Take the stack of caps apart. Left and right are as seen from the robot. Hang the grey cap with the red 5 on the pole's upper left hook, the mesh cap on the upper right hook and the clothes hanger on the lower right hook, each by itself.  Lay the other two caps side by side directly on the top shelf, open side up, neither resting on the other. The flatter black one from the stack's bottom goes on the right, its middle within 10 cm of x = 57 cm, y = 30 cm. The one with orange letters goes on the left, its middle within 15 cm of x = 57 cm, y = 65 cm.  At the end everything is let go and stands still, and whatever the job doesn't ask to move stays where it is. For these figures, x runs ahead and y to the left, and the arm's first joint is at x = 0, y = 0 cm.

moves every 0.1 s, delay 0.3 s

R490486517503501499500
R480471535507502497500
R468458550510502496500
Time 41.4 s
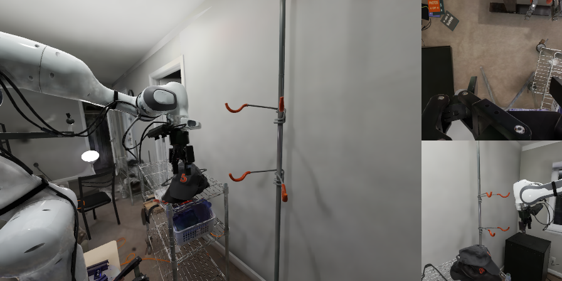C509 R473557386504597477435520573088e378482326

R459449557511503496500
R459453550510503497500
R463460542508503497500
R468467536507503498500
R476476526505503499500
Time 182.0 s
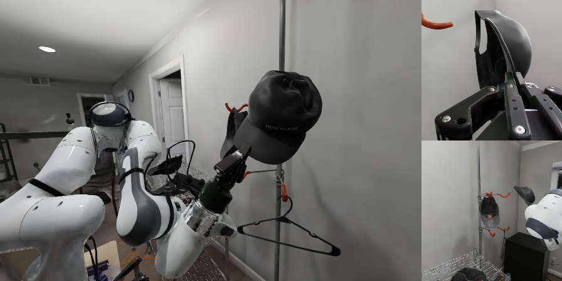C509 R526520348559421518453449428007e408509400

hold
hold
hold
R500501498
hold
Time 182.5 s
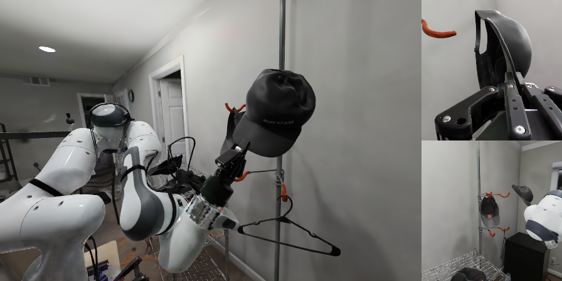C509 R526518351557421521454448428007e407510401

R509501510500499501494
R517502523500498503494
R517501522
R521500529500498502494e494507506
R523500532499498502494e496509507
R519501526
R522502531498498502494
R525504534498497503494
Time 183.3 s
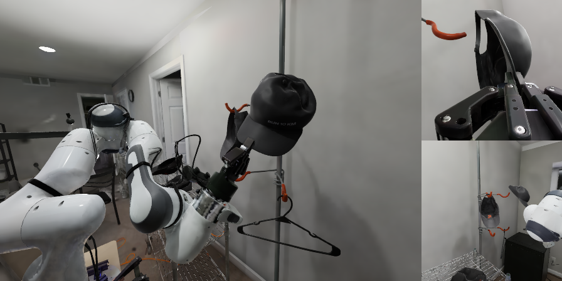C509 R532518358560423522458446427007e406510401

R520504527499498503494
R523504530499498503494e501511508
R523504530499498503494e502513509
R520505528499498502494
R519506527499498502494
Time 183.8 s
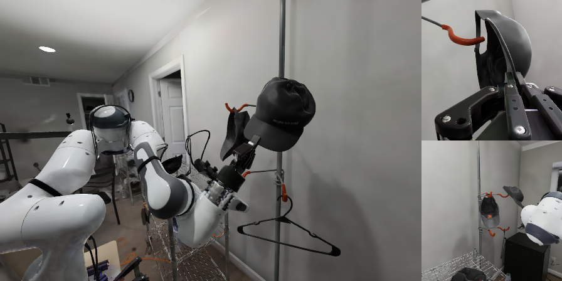C509 R539518369561425525463444426007e405512403

R517508523
R516509520e505512507
R513512515500501501494e505512507
R511513510500503501494
R508514505501504500494
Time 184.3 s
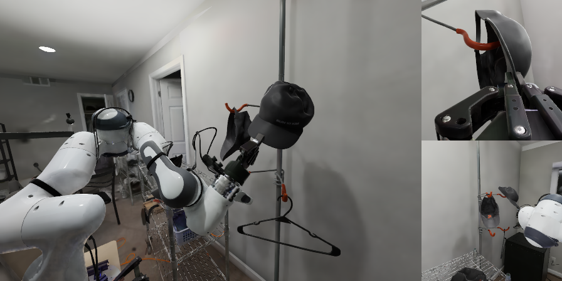C509 R545519379563427528467443425007e404515405

R505511501501504499494
R504510500502503499494
R504510499502504498494
R504511499502504498494
R505512500502504498494
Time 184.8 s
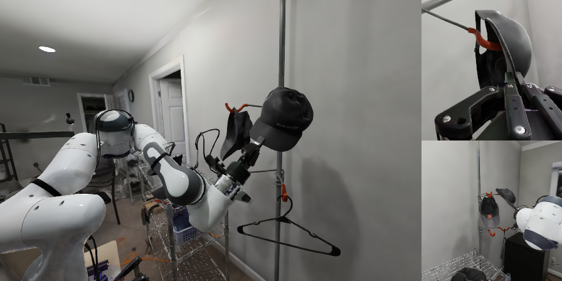C509 R547522383565429528467441426007e404516406

R504510499502503499494
R504507497502503499494
R504505495502503499494
R503504495502503499494
R503504495502503498494
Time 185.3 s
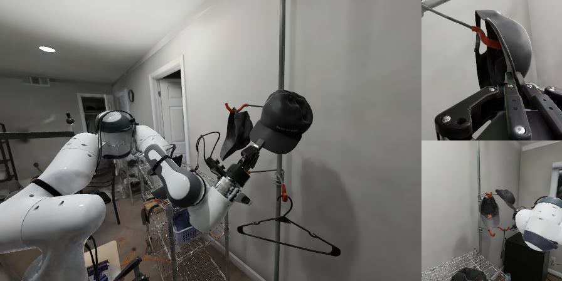C509 R547524384565429527466442426007e404517406

R503504495502502498494
R503504497
R502502498
hold
hold
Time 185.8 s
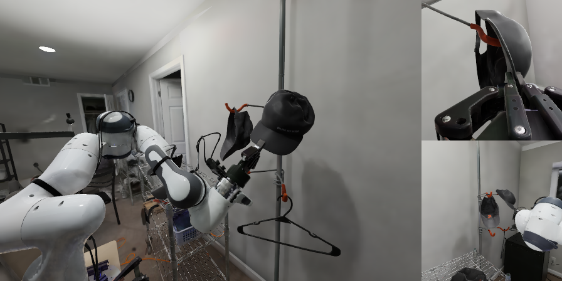C509 R548525383565428524464443426007e405517406

R498499501
R497499501
R497499501
R498500501
hold
hold
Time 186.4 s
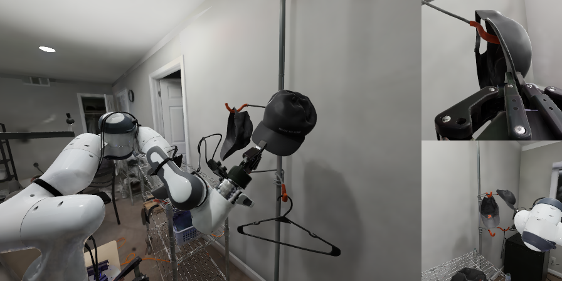C509 R548525383565427524463443426007e406518407

hold
hold
hold
R499500499500500501538
R499500499500500501538
R499500499500500501536
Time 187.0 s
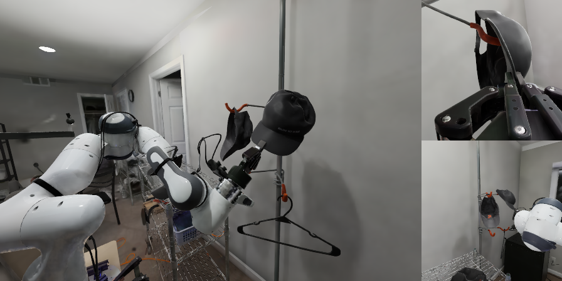C509 R548525383564427524463443426007e406518407

R499500499500500500526
R499500500500500500517
R499499500500500500508
hold
hold
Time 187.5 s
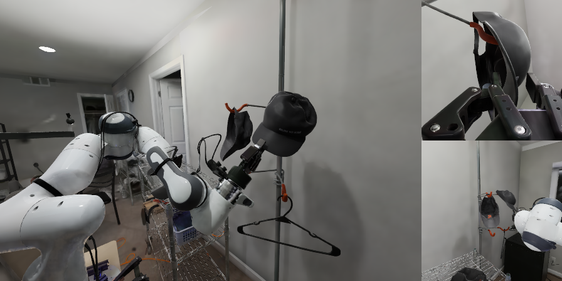C509 R548525383564427524463443426045e406518407

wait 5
R493508498
R487515496
R483519495
R486517496
R487516497
R489513497
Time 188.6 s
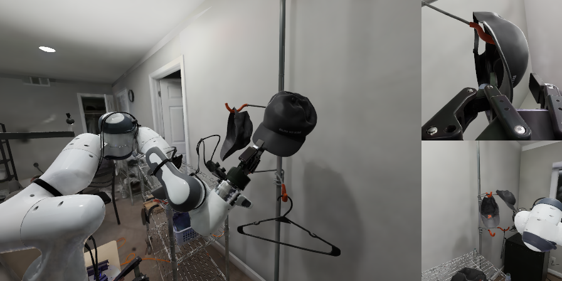C509 R546527382564427524463443427045e406518407

R490512497
R491511497
R492511497
R492510497
R493510497
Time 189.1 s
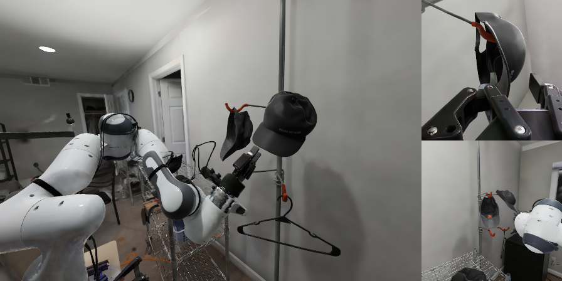C509 R542532381565428524462442427045e404519407

R493509497
R495507498
R497505498
R498503499
R499503499
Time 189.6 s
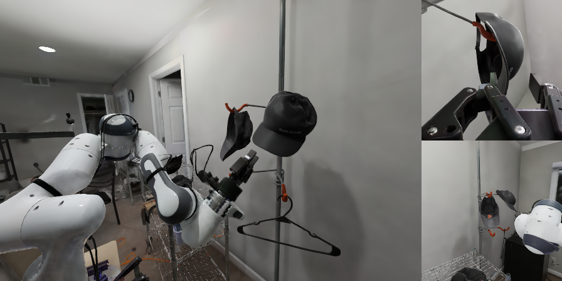C509 R540534380565428524462442428045e404520408

R499503499
R499503499
R499503499
hold
hold
hold
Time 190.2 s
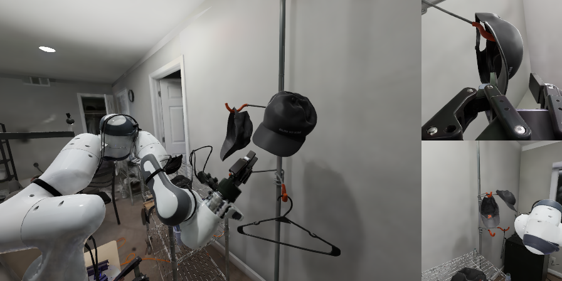C509 R539535380564427524463443426045e404520408

hold
hold
hold
hold
hold
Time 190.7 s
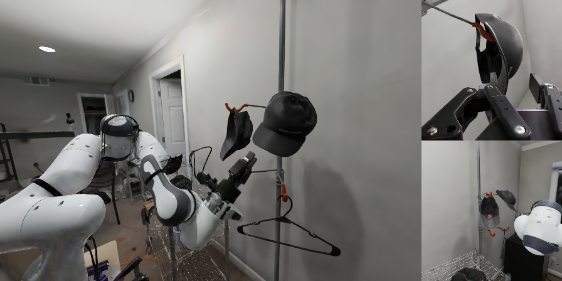C509 R539535379564427524463443426045e404520408

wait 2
R501499501
R489506505502501500500
R476514509504501499500
R464521512505502499500
R467518512504502500500
R462517511503503500500
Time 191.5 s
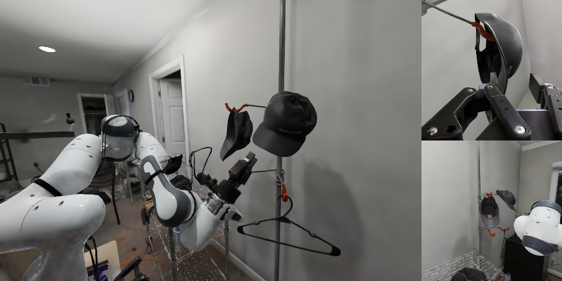C509 R538537380564426523463445426045e403521409

R460516509503504500500
R455517508504506500500
R463514506503505501500
R462514508503505502500
R460513508503506502500
